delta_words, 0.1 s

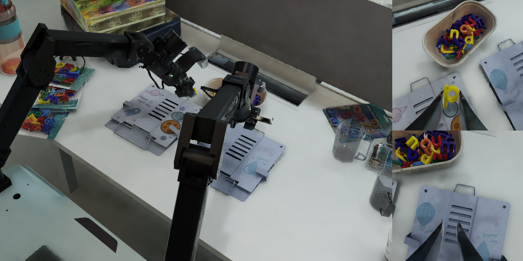R 129 964 1024, 17 86 47, 92 3 -38, 20. L -9 956 1145, 52 80 28, 48 0 -88, 21. Camera 1054, 0 70 72, 100 -1 0

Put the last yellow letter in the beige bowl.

R left 7 down 4 near 35 tipnear 4 cw 1 tipleft 2 close 1 L right 26 down 5 away 17 tipaway 1 tipright 3 close 17
